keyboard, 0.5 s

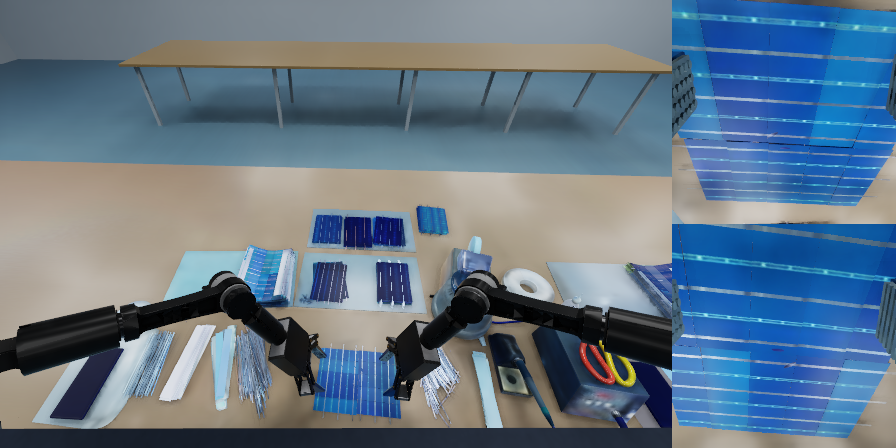R 128 794 286, -32 95 0, 1 0 -100, 75. L -39 797 295, 41 91 -2, 3 1 100, 75. Base. Camera 839, 0 68 74, 100 0 0

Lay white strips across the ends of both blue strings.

R> d25 r9 s10 q9 l2 L> a29 r8 w4 i1 q11 j2
